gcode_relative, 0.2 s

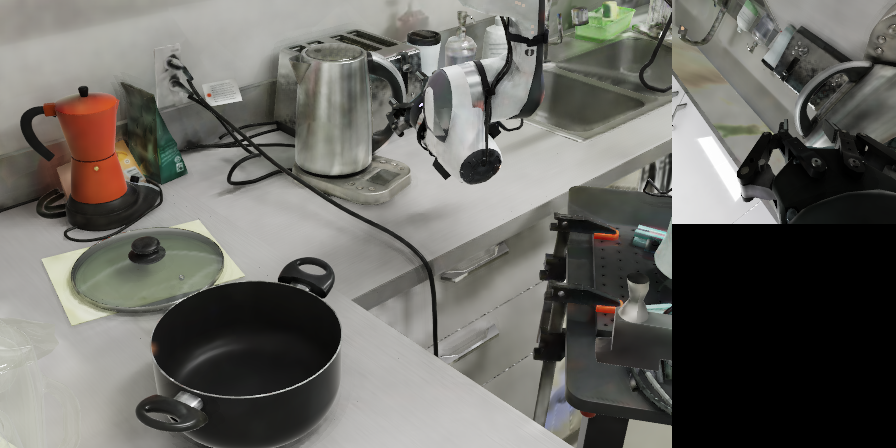R 496 -349 198, 48 -88 0, 68 37 -64, 62. Camera 276 1111 751, 21 -84 -50, -97 -24 0

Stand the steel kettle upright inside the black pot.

G91 G1 X-0.1 Y0.1 Z-0.7 A0.0 B0.0 C0.0 S60.9
